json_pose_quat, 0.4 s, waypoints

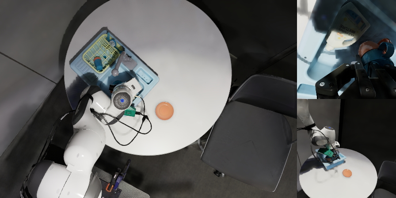R 619 67 87, 23 22 -95, -29 95 15, 9. Camera 476 -154 1480, 11 6 -99, 46 -89 0
{"arm": {"position": [0.619, 0.067, 0.087], "rotation": [0.133, -0.137, 0.977, 0.093], "gripper": 0.009}}

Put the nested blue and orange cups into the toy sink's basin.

{"arm": {"position": [0.626, 0.069, 0.082], "rotation": [0.137, -0.137, 0.976, 0.101], "gripper": 0.000}}
